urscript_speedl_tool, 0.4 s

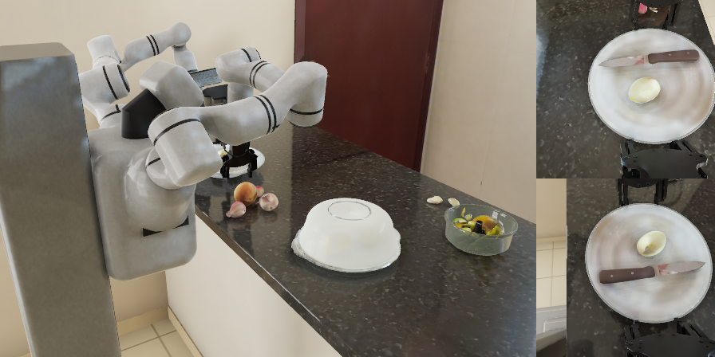R -76 493 1169, -6 93 35, 91 -9 39, 56. L -173 495 1375, 25 93 -25, -86 10 -50, 55. Camera 523, 0 40 92, 100 0 0

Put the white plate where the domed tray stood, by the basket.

speedl(in_tool([0.001, 0.000, 0.001, 0.00, 0.00, 0.00]), a=5) # right
rq_move(31) # right
speedl(in_tool([0.003, 0.000, 0.000, 0.00, 0.01, 0.01]), a=5) # left
rq_move(30) # left
